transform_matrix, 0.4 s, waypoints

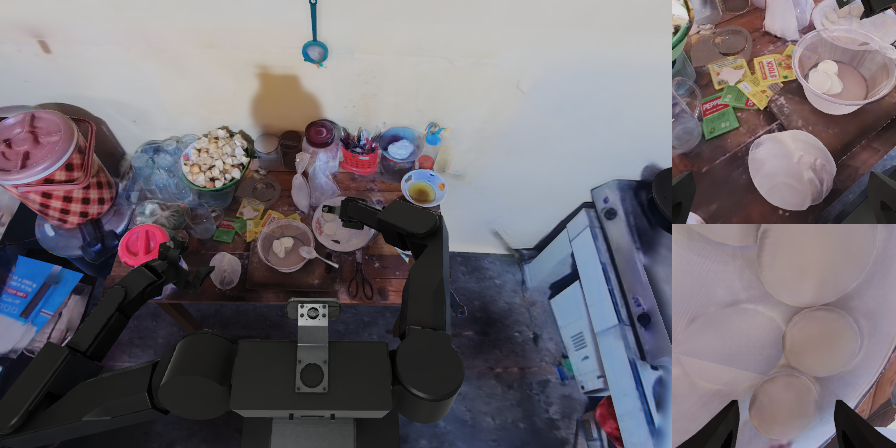R 608 -122 34, 44 -24 -87, 86 -15 48, 55. L 341 331 228, 66 -49 -57, -59 -80 0, 99. Camera -131 -30 1219, 51 -1 -86, 1 -100 1
right matrix: 0.242 0.864 0.441 0.608 0.960 -0.148 -0.238 -0.122 -0.140 0.481 -0.865 0.034; gripper: 0.055
left matrix: 0.460 -0.595 0.659 0.341 -0.343 -0.804 -0.486 0.331 0.819 -0.003 -0.574 0.228; gripper: 0.099

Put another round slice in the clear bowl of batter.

right matrix: 0.243 0.864 0.442 0.610 0.961 -0.152 -0.231 -0.126 -0.132 0.481 -0.867 0.031
left matrix: 0.458 -0.593 0.662 0.341 -0.342 -0.805 -0.484 0.331 0.821 -0.005 -0.571 0.228
